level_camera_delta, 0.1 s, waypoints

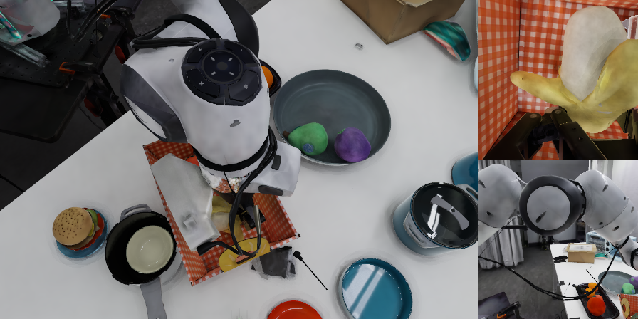R -12 538 183, 2 100 -2, -50 3 86, 51. Camera 577, -2 89 46, 100 2 0

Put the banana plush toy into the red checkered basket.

R495493498498498500517
